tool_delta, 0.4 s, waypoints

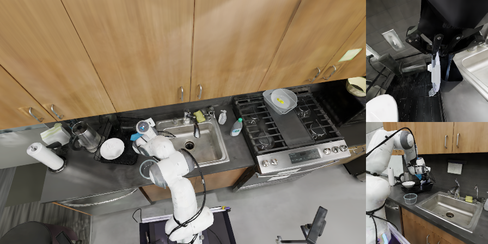R -324 1273 767, -24 85 46, 94 32 -9, 10. Camera 1576, 0 84 55, 100 0 0

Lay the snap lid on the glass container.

R504501342496503495490
